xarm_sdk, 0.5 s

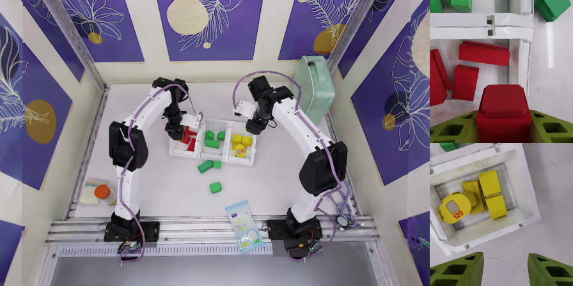R 362 -167 177, 27 10 -96, 86 -47 19, 32. L 359 129 119, -16 -12 -98, -98 15 14, 31. Camera -164 -11 946, 50 0 -86, -1 -100 -1
right.set_servo_cartesian([361.8, -166.6, 177.4, 168.5, -12.6, 63.9])
right.set_gripper_position(297)
left.set_servo_cartesian([358.9, 129.1, 118.8, 171.8, -8.1, -97.8])
left.set_gripper_position(284)

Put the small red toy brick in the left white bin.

right.set_servo_cartesian([361.5, -166.7, 177.3, 168.5, -12.5, 63.9])
right.set_gripper_position(296)
left.set_servo_cartesian([356.8, 127.7, 119.8, 171.0, -9.5, -98.3])
left.set_gripper_position(165)
